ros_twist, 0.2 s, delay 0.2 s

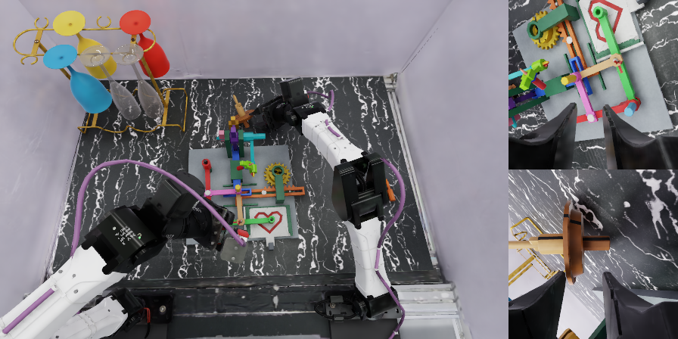R 561 -33 64, 48 47 -74, -66 -37 -66, 36. L 204 56 223, 13 -66 -74, -85 31 -42, 26. Camera 73 -3 839, 37 -2 -93, -2 -100 1

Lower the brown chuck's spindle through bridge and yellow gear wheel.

right_twist: {linear: {x: 0.016, y: 0.014, z: -0.017}, angular: {x: 0.00, y: -0.01, z: 0.01}}
right_gripper: {position: 0.036}
left_twist: {linear: {x: 0.000, y: 0.000, z: 0.000}, angular: {x: 0.00, y: 0.00, z: 0.00}}
left_gripper: {position: 0.027}
